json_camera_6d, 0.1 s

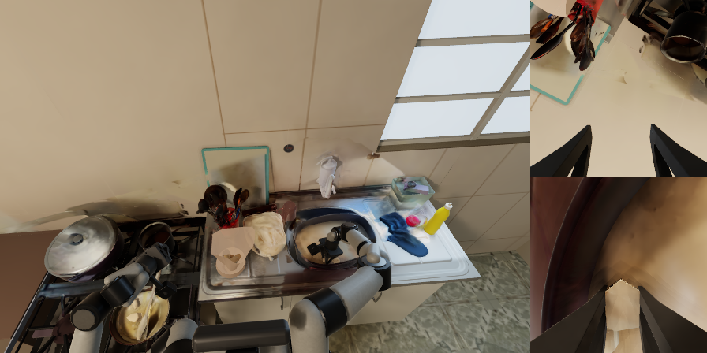R 277 379 1158, -11 86 49, -34 -50 80, 22. L -325 233 784, -3 -11 99, -82 57 4, 47. Camera 1221, -2 -71 -71
{"right": {"position": [0.277, 0.379, 1.158], "rotation": [-0.935, 0.082, -0.346, -0.339, -0.498, 0.798], "gripper": 0.022}, "left": {"position": [-0.325, 0.233, 0.784], "rotation": [0.567, 0.817, 0.102, -0.823, 0.566, 0.039], "gripper": 0.047}}

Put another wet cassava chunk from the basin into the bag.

{"right": {"position": [0.276, 0.370, 1.149], "rotation": [-0.935, 0.082, -0.346, -0.339, -0.498, 0.798], "gripper": 0.000}, "left": {"position": [-0.325, 0.233, 0.784], "rotation": [0.566, 0.818, 0.102, -0.824, 0.565, 0.038], "gripper": 0.048}}
